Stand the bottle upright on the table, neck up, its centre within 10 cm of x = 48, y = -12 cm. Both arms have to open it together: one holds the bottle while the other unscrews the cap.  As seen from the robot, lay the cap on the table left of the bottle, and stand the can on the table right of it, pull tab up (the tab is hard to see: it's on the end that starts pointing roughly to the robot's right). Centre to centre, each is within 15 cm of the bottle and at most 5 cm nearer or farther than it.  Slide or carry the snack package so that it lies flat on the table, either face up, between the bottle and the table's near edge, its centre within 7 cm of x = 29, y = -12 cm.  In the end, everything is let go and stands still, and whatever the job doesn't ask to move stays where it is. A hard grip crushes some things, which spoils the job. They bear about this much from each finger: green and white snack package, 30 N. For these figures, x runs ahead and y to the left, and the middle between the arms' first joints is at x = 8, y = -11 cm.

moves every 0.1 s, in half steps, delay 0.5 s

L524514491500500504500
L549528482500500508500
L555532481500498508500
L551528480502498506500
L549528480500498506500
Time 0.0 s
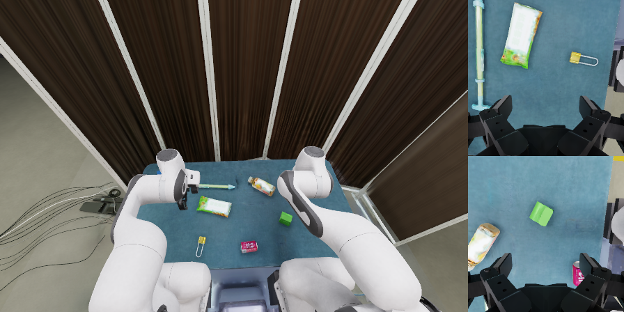C550 R571709356499600496504496400085e576620241 L446706353501600500506500400085e451621235

L561534477500500510500
L561536479500500510500
L557532481502498508500
L557534481500498508500
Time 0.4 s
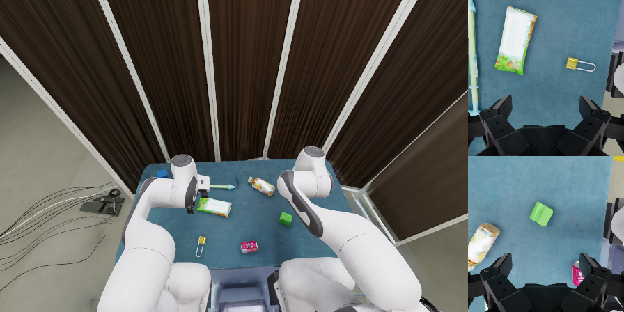C550 R571709356499600496504496400085e576620241 L455712350496600499506499400085e452622233

L559534479500498508500
L561536481500498508500
L559534481500498508500
L559534479500498508500
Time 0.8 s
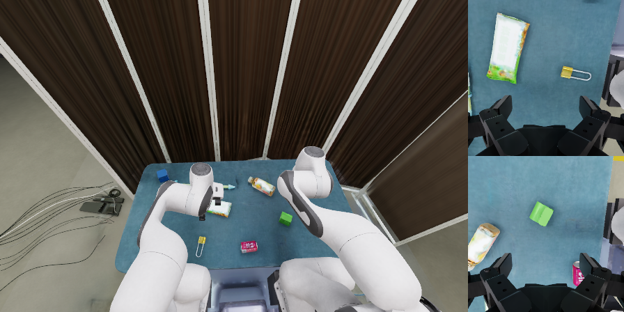C550 R571709356499600496504496400085e576620241 L466718345489599499507499400085e452623232

L561534481500498508500
L561532481500500508500
L561534481498500508500
L561534481498498508500
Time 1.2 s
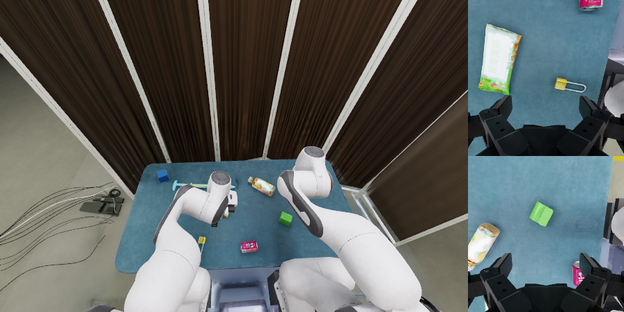C550 R571709356499600496504496400085e576620241 L478725340483599498508500400085e453621235

L561534481500498510500
L561532481500498510500
L559532481500498510500
L557532483500498508500
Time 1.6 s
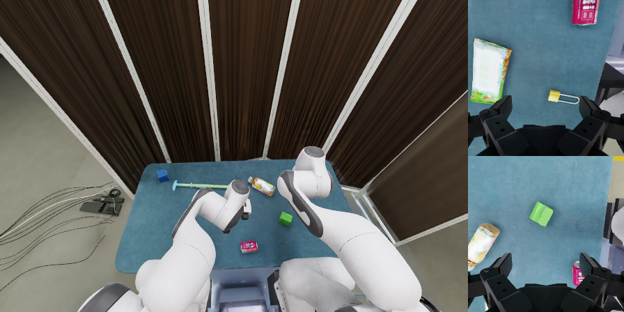C550 R571709356499600496504496400085e576620241 L492733335476597498508500400085e456618242

L559534483500500508500
L559534481500500508500
L559534483500498510500
L559534483500498510500
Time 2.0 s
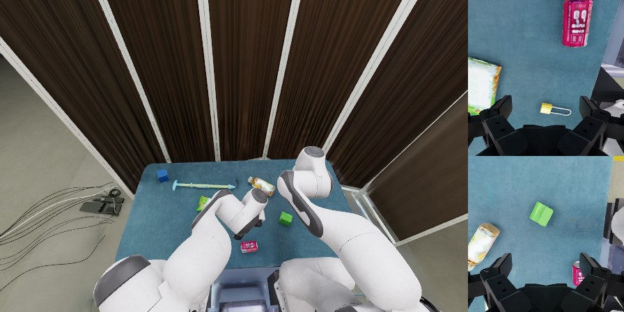C550 R571709356499600496504496400085e576620241 L503739331470595497509500400085e460616252

L557530485500498510500
L551526486500498508500
L537520490
L528516491500500504500
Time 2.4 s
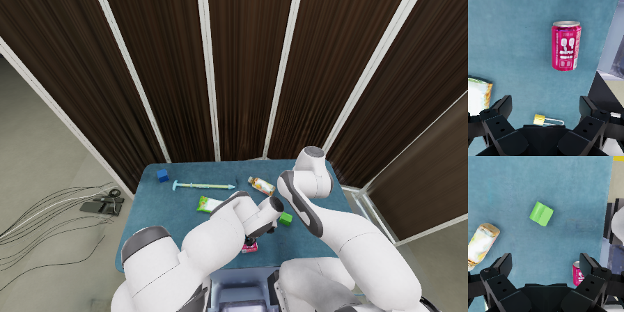C550 R571709356499600496504496400085e576620241 L515746326464593497509500400085e465614266

L522512491
L522510493500500504500
L518510497
L514508499500498504500
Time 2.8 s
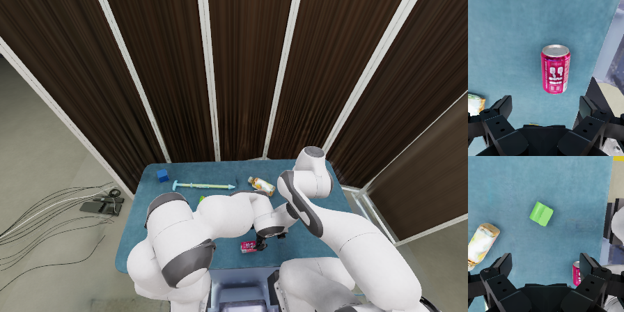C550 R571709356499600496504496400085e576620241 L527753322459591495510500401085e469617289

L514508497
L512506497
L512506497500500502500
L510506496
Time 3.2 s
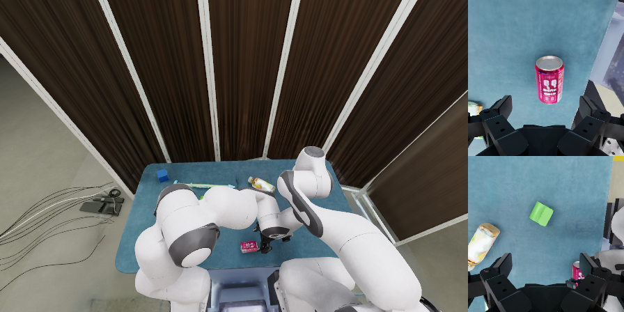C550 R571709356499600496504496400085e576620241 L530755321457590496510500400085e470619296

L508506498
L504502502
hold
hold
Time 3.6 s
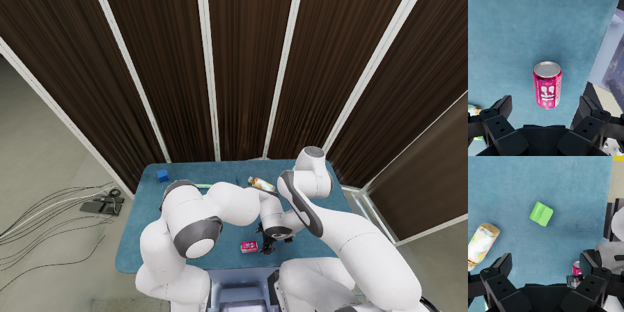C550 R571709356499600496504496400085e576620241 L533756320456590496510500401085e472621301

hold
hold
L486526499
L470554499500498502500
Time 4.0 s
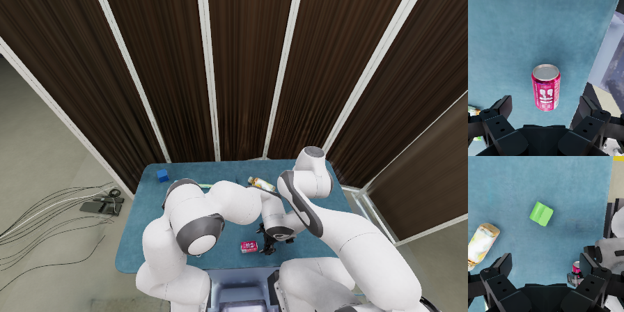C550 R571709356499600496504496400085e576620241 L534757319455589495510500401085e473622303

L474552497
L482542497
L488530501
L482538495
L484538497
L490524502
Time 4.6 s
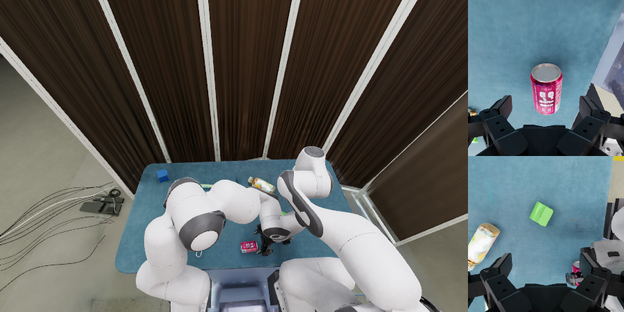C550 R571709356499600496504496400085e576620241 L529765319454589494511499401085e474624305

L494516500
L494516496
L494516498
L494516500
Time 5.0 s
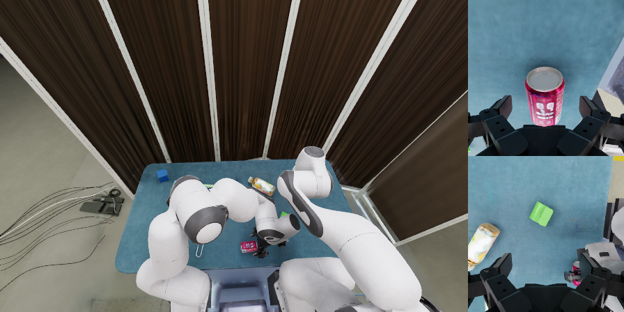C550 R571709356499600496504496400085e576620241 L526771319454589495511500401085e475626309

L494514500
L494516498
L496512500
L498506500500498500460
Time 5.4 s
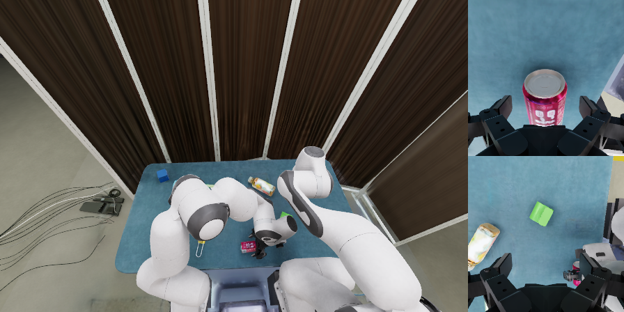C550 R571709356499600496504496400085e576620241 L525774318454589495511500401085e476628311

L500500500500498500460
L502500498500500500460
L500500498498500500460
L500500498498500500460
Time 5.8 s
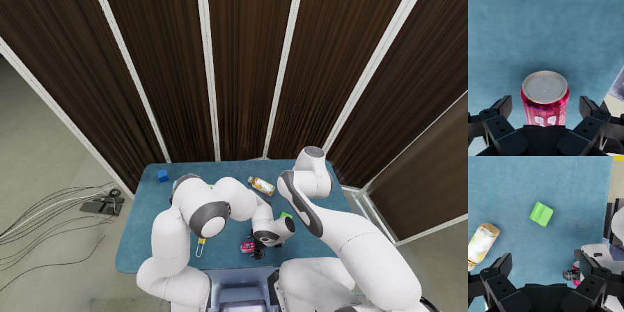C550 R571709356499600496504496400085e576620241 L523776318454589495511500401085e476629313

L500500500500498500460
L500500500500500500460
L500500500500500500460
L500500500500500500460
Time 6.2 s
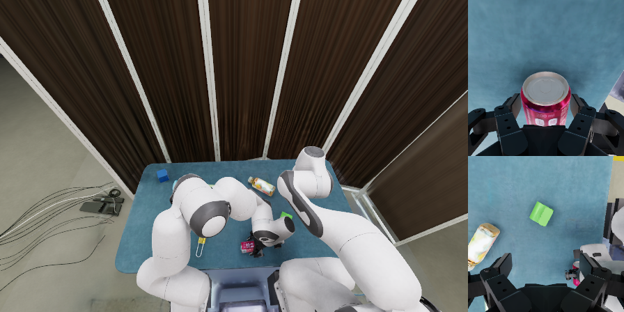C550 R571709356499600496504496400085e576620241 L523777318454589495511500401058e476629313

hold
hold
hold
hold
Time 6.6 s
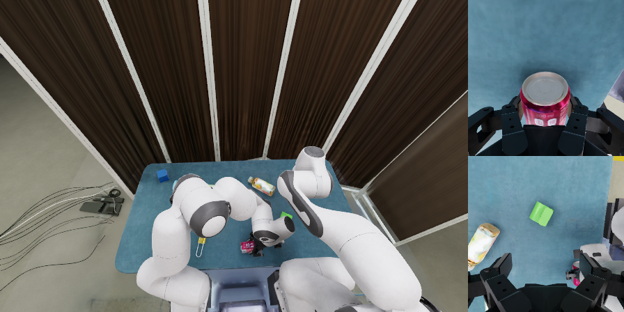C550 R571709356499600496504496400085e576620241 L523777318454589494512500401050e476629313

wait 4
L502482502495506488490
L502462504491512478490
L497452514487514471490
L497458518487518473490
L509472520485516469490
L507478528485516469490
L504484534485516471490
L508486534487516471490
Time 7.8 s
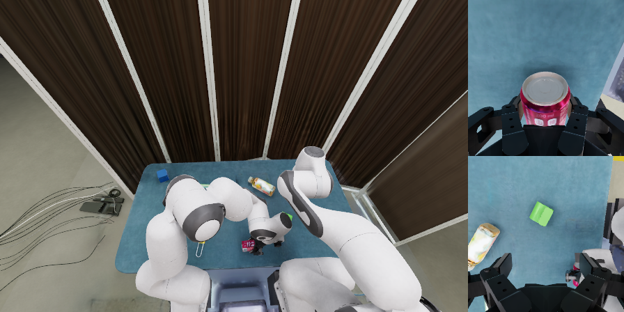C550 R571709356499600496504496400085e576620241 L524772319464593493506494400050e472625308

L514488539487516469490
L512490541485516469490
L512492543485518471490
L516490547485518469490
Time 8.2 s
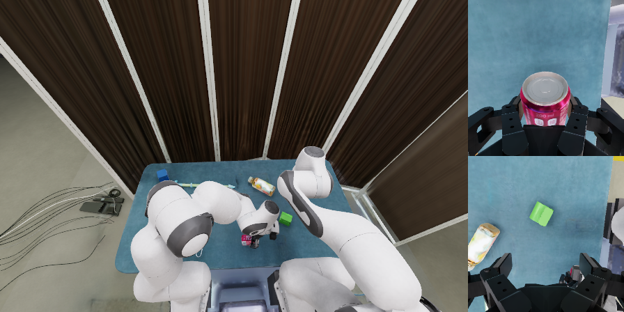C550 R571709356499600496504496400085e576620241 L526767325483598486491485402050e464619300

L516490547485516471490
L516492547485516471490
L516492549485516471490
L516492551487516469490
